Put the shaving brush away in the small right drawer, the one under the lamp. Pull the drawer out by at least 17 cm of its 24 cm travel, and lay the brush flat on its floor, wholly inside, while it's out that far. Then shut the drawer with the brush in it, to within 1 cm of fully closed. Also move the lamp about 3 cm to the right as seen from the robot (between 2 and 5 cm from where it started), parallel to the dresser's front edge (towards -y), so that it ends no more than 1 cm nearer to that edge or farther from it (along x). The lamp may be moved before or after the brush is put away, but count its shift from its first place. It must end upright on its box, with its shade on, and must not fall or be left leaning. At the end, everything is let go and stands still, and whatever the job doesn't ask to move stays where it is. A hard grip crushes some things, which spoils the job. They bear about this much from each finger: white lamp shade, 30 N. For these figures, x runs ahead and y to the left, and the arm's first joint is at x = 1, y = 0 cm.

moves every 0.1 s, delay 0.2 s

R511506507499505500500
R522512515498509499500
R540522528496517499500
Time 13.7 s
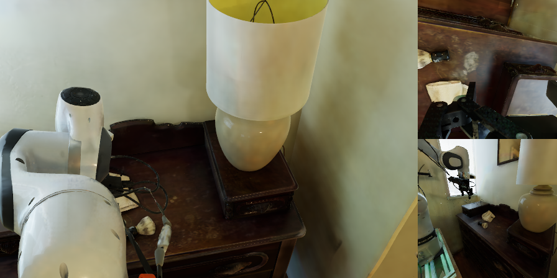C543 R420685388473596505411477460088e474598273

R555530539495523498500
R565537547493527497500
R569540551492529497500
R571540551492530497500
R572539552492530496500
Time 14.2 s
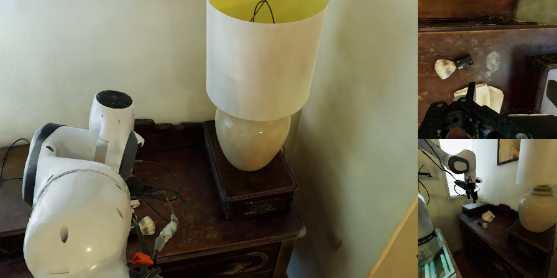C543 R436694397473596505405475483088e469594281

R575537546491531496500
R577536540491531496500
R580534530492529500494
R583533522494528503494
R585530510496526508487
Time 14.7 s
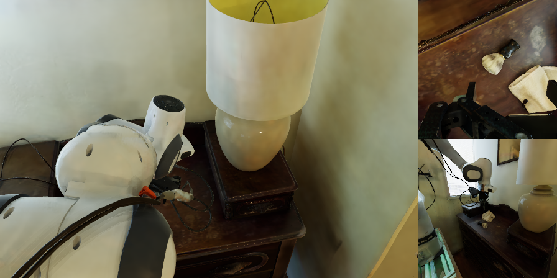C543 R462708410477597504406476523088e465589302

R585527502498525512492
R584523491500523514486
R583521483500521514492
R581520480500520516485
R580519480500521517491
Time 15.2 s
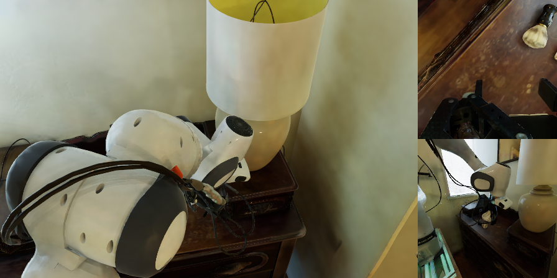C543 R494719409467594509422468554069e469589317

R573519489503520516488
R567521496504519514495
R555521505511517511500
R547521511517517508500
R540520515521517506500
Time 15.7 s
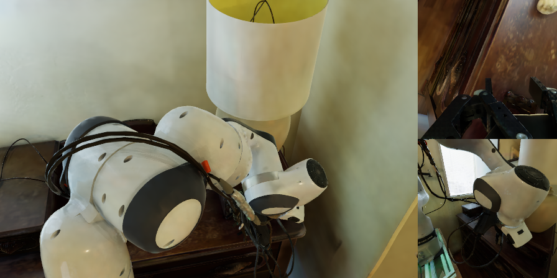C543 R521726401454585525449452571052e476593330

R537518517524517505500
R534516521525517504500
R533516524526518504500
R531516527526518503500
R531518528526518503500
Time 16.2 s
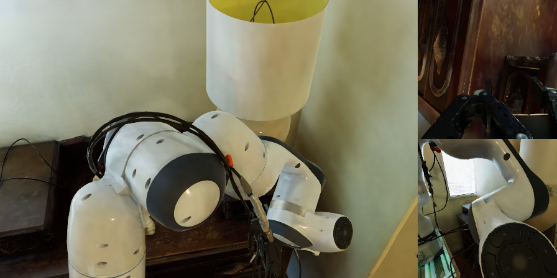C543 R534733405459571557471430565052e484600341

R531518528526518503500
R531519528526518503500
R528516523522515502500
R525514519518512501500
R518507513512507500500
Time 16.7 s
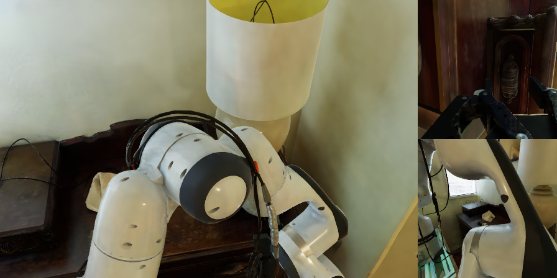C543 R542739413472548583487412547052e494608349

R513501510508504500500
R509496508505502499500
R507494506504501499500
R506494505503501499500
R505494504503501499500
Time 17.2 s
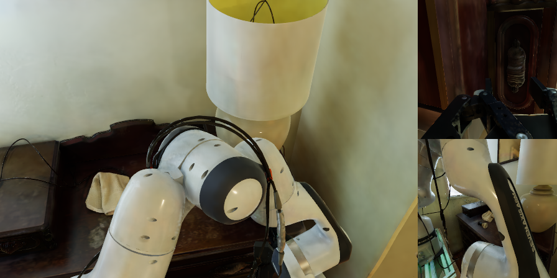C543 R547744417480536591493407536052e501615353

R504496503
R503497501
hold
hold
hold
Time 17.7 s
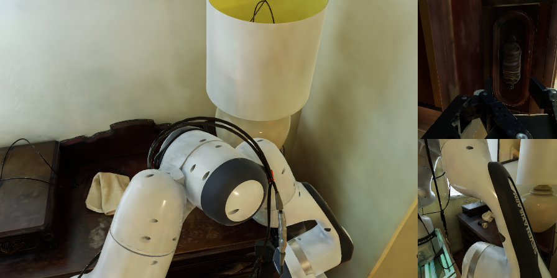C543 R548742418481534592493406534052e501616353

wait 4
R495503509
R490505517
R488506521
R489508520
R493509518
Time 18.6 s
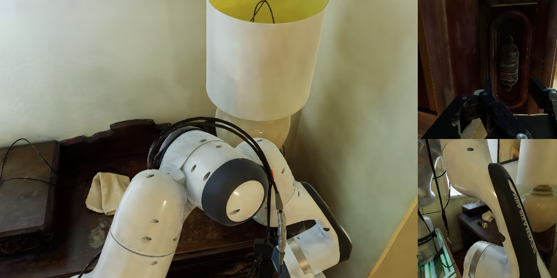C543 R548742420482533593493406532052e501616353

R496509516497500499500
R498509515496500499500
R498508514496500499500
R499508510496500499500
R500508506496500499500
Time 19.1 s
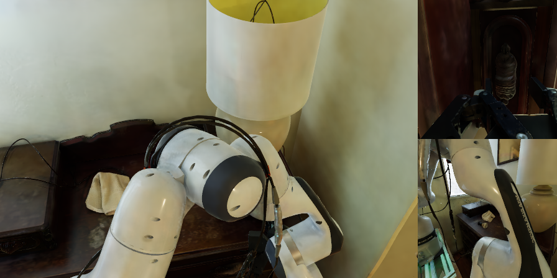C543 R544742427481531593493405530052e500617355

R501508502496501500500
R502507501496501500500
R501507500496501500460
R501507500496501500460
R500505501497500500460
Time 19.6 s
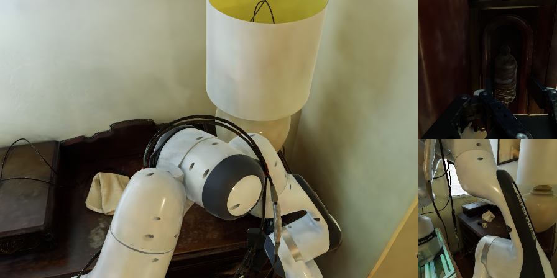C543 R544743429481531593493405530051e499617356

R500503501498500501469
R499499503499500501478
R499498503500500501479
R499498503500500501479
R499498503500500501479
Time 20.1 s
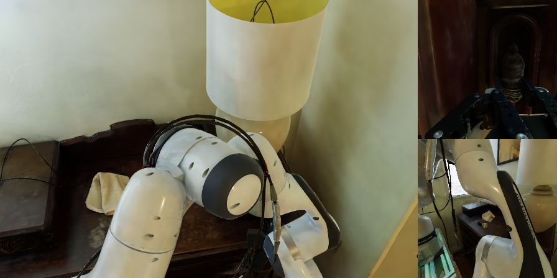C543 R544744429482534592492406533030e499617357

R499498503
R499498503
R499498503
R499498503
R499498503
R499498503
R499498503
R499498503
R499498503
R499498503
R499498503
R499498503
R501498493
R504498484
R508498463
R513498442
R517498424
R519498414
R520498411
R520498412
R519498417
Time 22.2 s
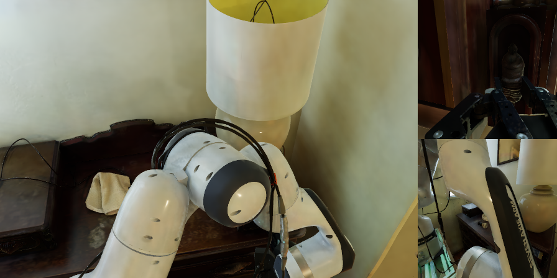C543 R548745411480534592492406533030e503617352

R518498421
R515498436
R512498450
R508497468
R506497481
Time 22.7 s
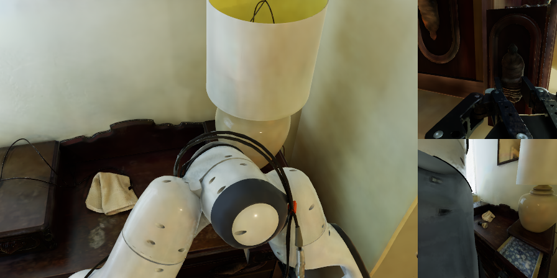C543 R553745385481535592493406534030e510617344

R504497489
R504497491
R504497491
R504497491
R504497491
R503497492
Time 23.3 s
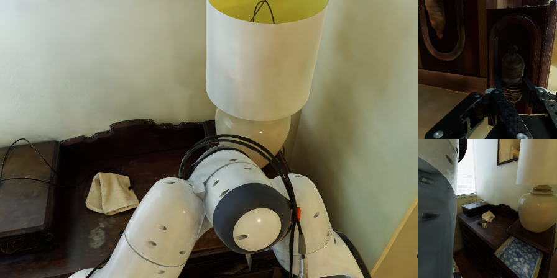C543 R554745381481535592493406534030e512617343

R503497495
R502497499
R501497502
R501497504
R501497504
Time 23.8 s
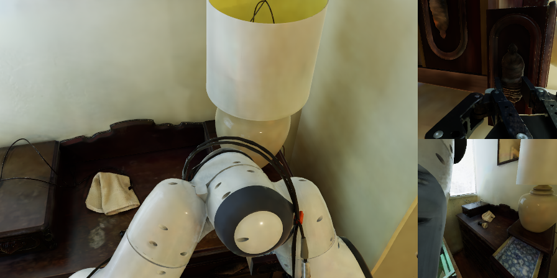C543 R554745378481535592493406534030e513618342

R501497504501500500522
R501497504501500500522
R501497504501500500522
R498499504500500501515
R494501503500500501506
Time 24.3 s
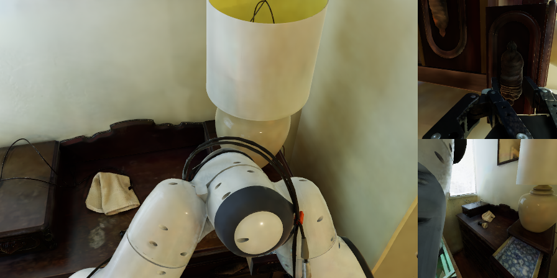C543 R556744378481534592492406534041e513618342

R493502503
R493502503
R493502502
R494502502
R497501501
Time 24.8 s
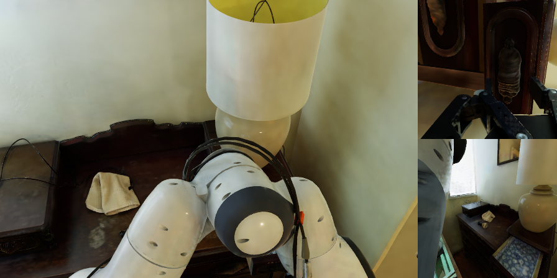C543 R556744378481534592493406533052e513618342

hold
hold
R503494488
R504489475
R492473471492497500500
R479458471484492502500
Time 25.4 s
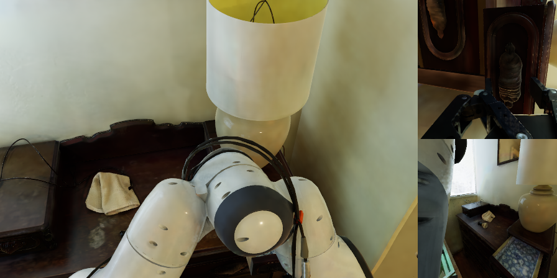C543 R555744378481534592493406533052e511616341

R463443482476489503500
R454434494471488502500
R440437512471487499500
R430444523473488496500
R422458535476488492500
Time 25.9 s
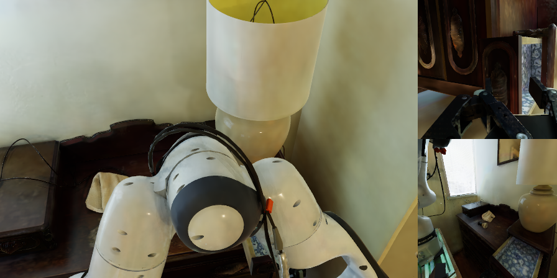C543 R547733369468555577492418556052e497603334

R420469543479488489500
R421479548481488487506
R423489547481488486506
R427497546481487486507
R431501545480487486500
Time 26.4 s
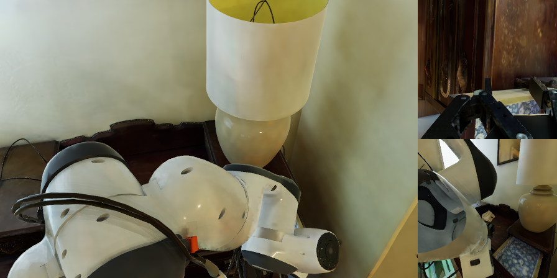C543 R521723383460577550477439576053e472589308

R434503546479487486500
R436504548479487486500
R437505548478486485505
R438508549476486485505
R435514543481493484500
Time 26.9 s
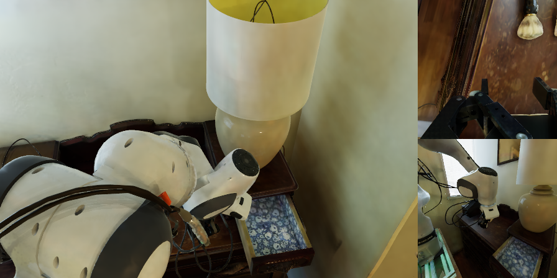C543 R489722401465591521456464582060e464589308

R431518537488501482500
R430525521494508479500
R433527510499511476500
R453520505502509482500
R464526501503506489500
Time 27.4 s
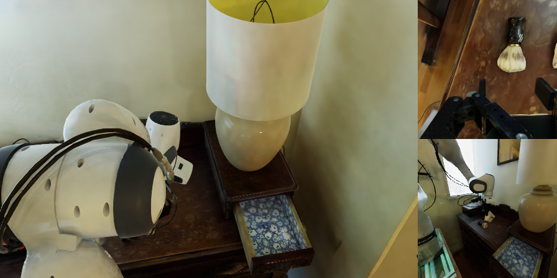C543 R457727414486599498448495585065e460590323

R473533501503504494500
R482534502502502496500
R485533503501500497500
R491522506
R496512507
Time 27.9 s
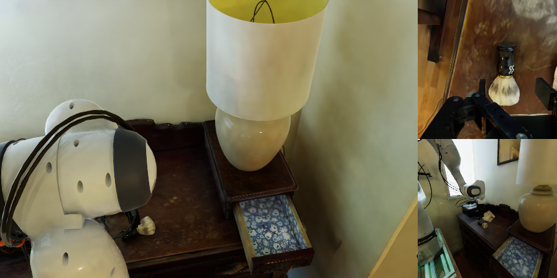C543 R442737412499600499454501589065e456591329

R499504509
R500500510
R500499510
R500499510
R500500508
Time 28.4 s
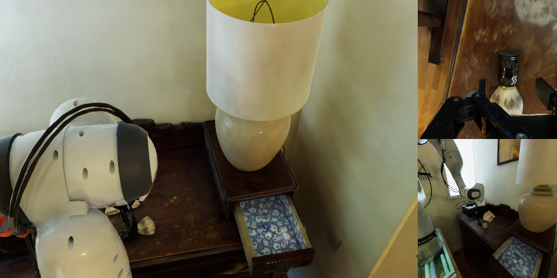C543 R440742411499600498454501589065e456592334

R500501506
R500502503
R500502502
hold
hold
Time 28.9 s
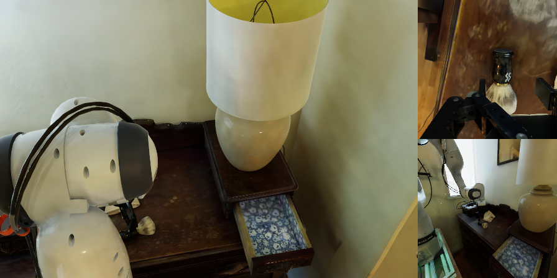C543 R440741414500600500453500588065e456593335

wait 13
R502512499
R503524498
R503534498
R502540497
R500538497
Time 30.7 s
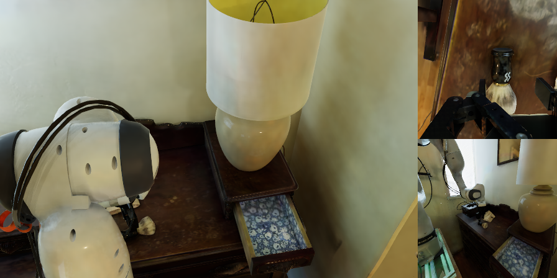C543 R441744414501600500453500588065e456593337

R498534498
R497523500
R497513501
R496506502500500500460
R496503502501500500460
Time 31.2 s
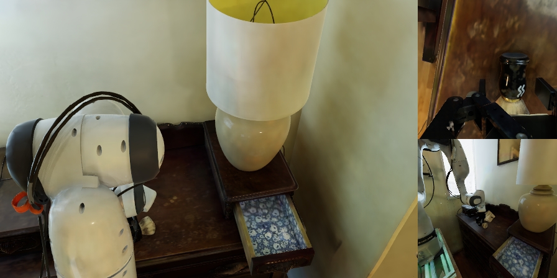C543 R442755413500600500453500588065e457598347

R496502502501500500460
R497503501500500500460
R497503500500500500469
R498503500500500500477
R498503500500500500478
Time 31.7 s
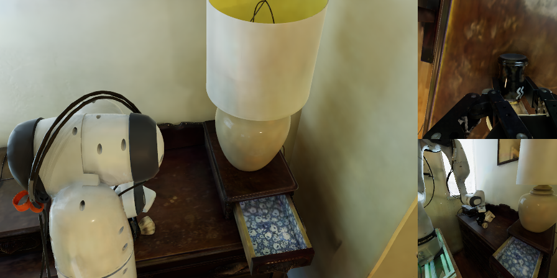C543 R442755413500600500453500588035e456598348

R498503500500500500478
R498503500
R498503500
R498503500
R498503500
R498503500
R498503500
R499503499
R499503499
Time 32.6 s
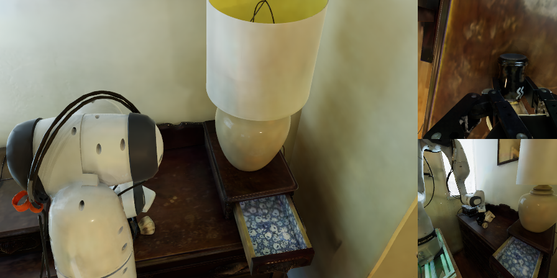C543 R441755413501600501453500588035e456598347

R499503499
R499503499
R499503499
R499503499
R501487500
R504472500
R515455500500499501490
R527439498
R549431496501495501490
R566430493502492502490
R580436487503491502490
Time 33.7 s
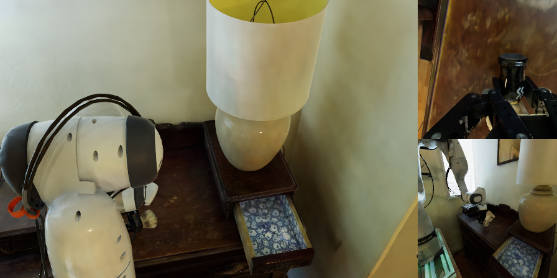C543 R445748416500600502453498588035e457595341

R585443482503491503490
R585453478503491503490
R583460477502491504490
R582469475502491504490
R582475476502491504490
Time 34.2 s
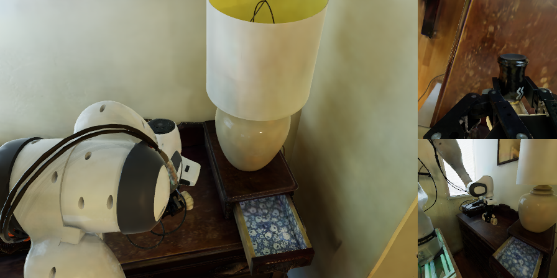C543 R473730417500600506447494584035e461590324

R582479477502491504490
R582482480503492505490
R582485481502493505490
R583489483502494505490
R582498485501494504490
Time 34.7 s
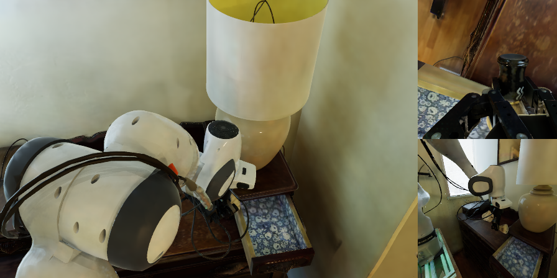C543 R511722409498599510440491579035e467589319

R580505487500494504490
R560523492500495504490
R542538496500496504490
R521550501500496504490
R509555504500497502490
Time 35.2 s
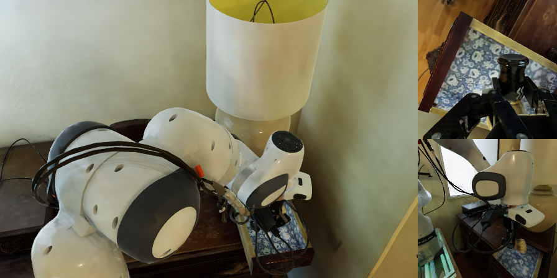C543 R541724401496599512437488577035e474592326

R504547506501497501490
R502537507
R502524507502498502490
R502515506503499502490
R502508506504499502490
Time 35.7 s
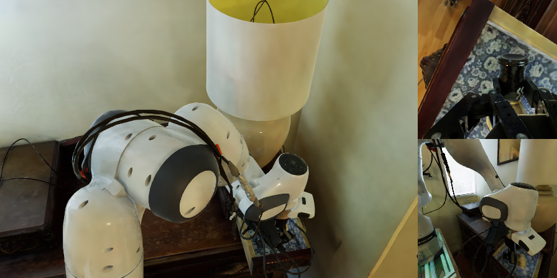C543 R544743401495599509436490576035e479598342

R501505506504499502490
R501502505504499501490
R500499505504499501490
R500498505504498501522
R499498504503498502522
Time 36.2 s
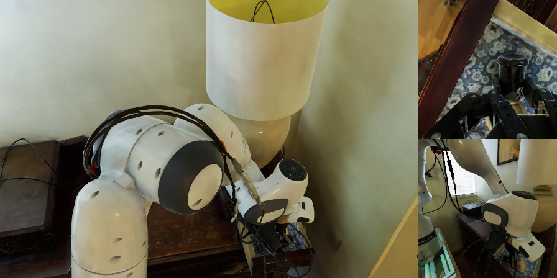C543 R545747401495599509436490576035e481601346

R499497504503499502522
R499497504503499502516
R499497503503499502507
R499497502
R498498501
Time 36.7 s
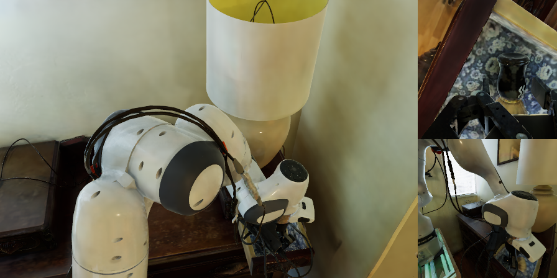C543 R545747402494599510435488576057e481601346

R497498500
R497498500
R497498500
R497498500
R498498499
R498484498
R499469497
R500452496
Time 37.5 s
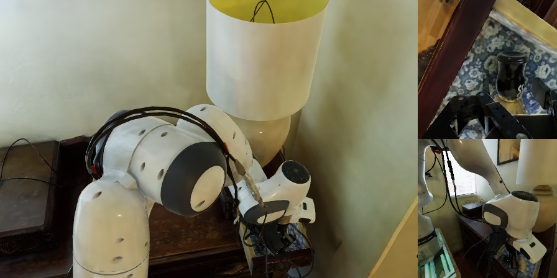C543 R545747402493599512435487575057e482600345

R500441493
R498447493
R495457493
R494476493
R494491492497501499500
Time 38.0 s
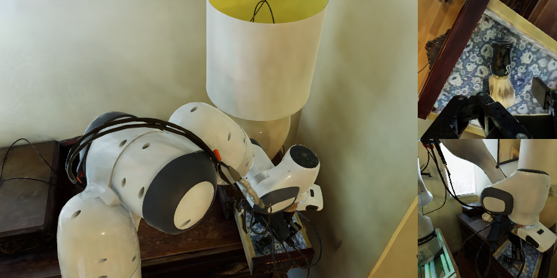C543 R546731402492599514434485574057e478596336

R494500493497501499500
R495503493497501499500
R496503494497502499500
R498502494497502498500
R498501496
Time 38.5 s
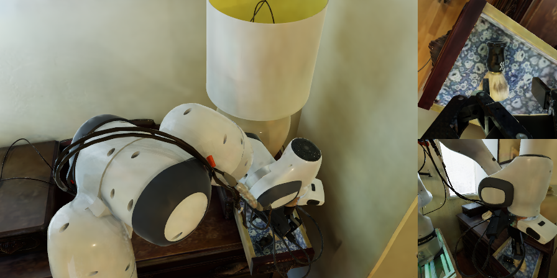C543 R545727402492599514434484574057e477594332

R499500498
hold
hold
R502499500
R502500500
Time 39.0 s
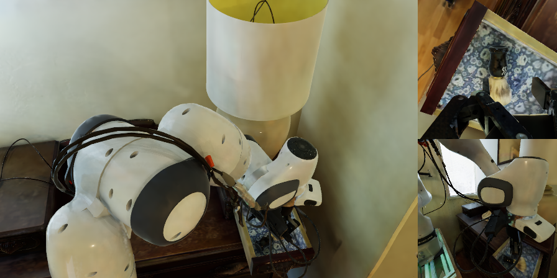C543 R544727401493599511435487575057e476593332

hold
hold
hold
hold
hold
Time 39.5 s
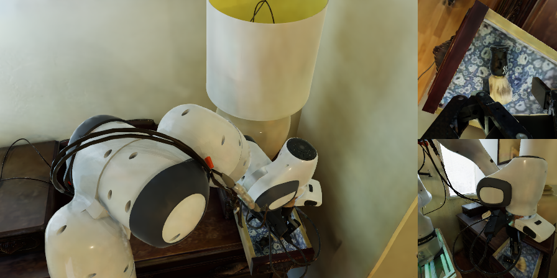C543 R545727400494599512435487575057e476593331

R505500487504503502493
R510500473507507504493
R518499450513513507481
R524497432518517509487
R527496422522520510476
R527496420524521510485
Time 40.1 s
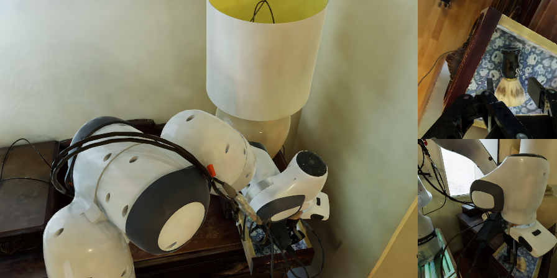C543 R548728392492598518443481580044e477593328

R519508437525519513475
R512520455526517515484
R509537478525514515482
R510553492523512515491
R511554506518508512489
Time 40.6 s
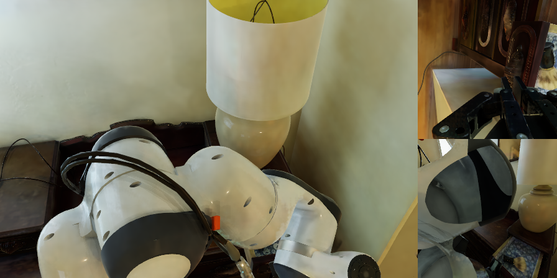C543 R555731364486586549472449582012e481593320

R513550514514505509500
R513535524510501505500
R511520531508500502500
R510508536507499500500
R509500538507500499500
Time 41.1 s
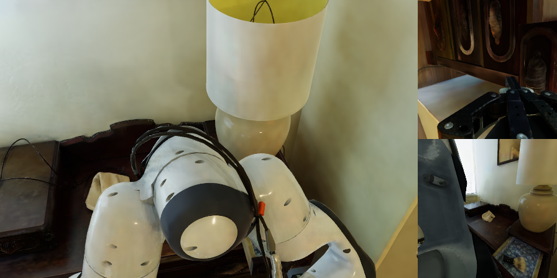C543 R553746364481573565490432573000e496601333

R505497547507500499500
R501498557507500500500
R497499566506500500500
R496500573506501500500
R495501577505501500500
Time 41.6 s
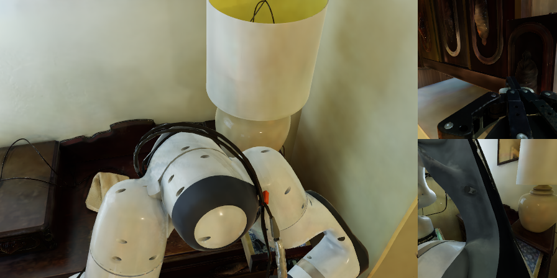C543 R552746377479570569490429569000e496603338

R495501578505501500500
R496502576505501500500
R496502575505501500500
R499503564504502500500
R501503554503502500500
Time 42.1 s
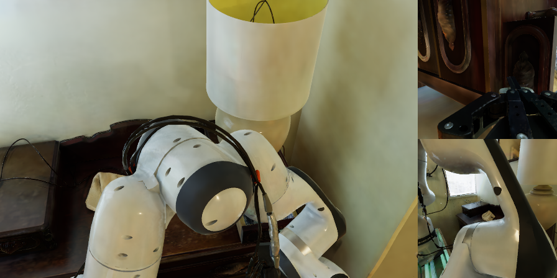C543 R547746399479567571490426566000e494604343

R503503544503502500500
R505503539
R505503534
R506503532
R506503529
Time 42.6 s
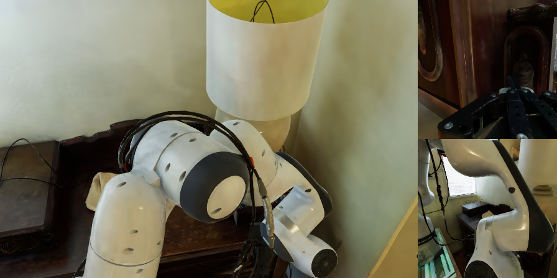C543 R544746415478565573490424565000e492606349

R507503527
R507503526
R507503526
R508503523
R508503520
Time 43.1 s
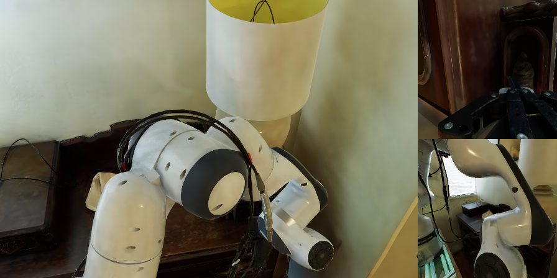C543 R543746420478565573490424565000e491607350

R509503518
R509503516
R509503516
R509503516
R508503514
